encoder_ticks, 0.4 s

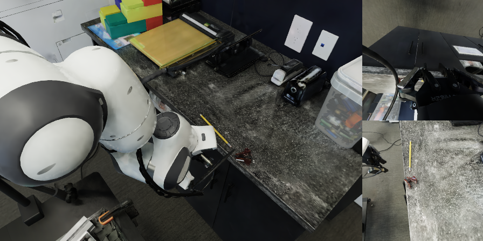R joints 13 37 -5 -127 -17 192 17, 620 128 6, 43 9 -90, -20 98 0, 45. Camera 275 -223 763, 39 52 -76, 80 -60 0
2200,2468,1988,602,1850,4230,2236,45

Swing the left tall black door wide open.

2212,2678,1952,740,1908,4344,2240,45
